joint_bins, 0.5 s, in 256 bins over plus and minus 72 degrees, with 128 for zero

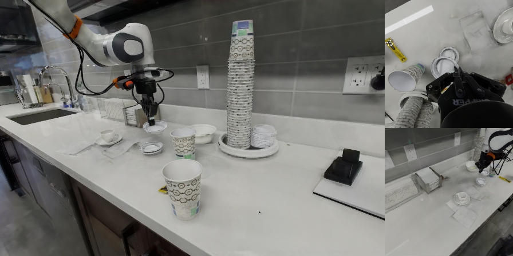R joints -8 15 8 -111 -4 127 24, 609 -4 120, 0 0 -100, 36 93 0, 8. Camera 126 -581 332, 75 58 -32, 59 -81 -7

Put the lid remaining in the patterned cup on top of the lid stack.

129 129 128 128 128 129 129 1
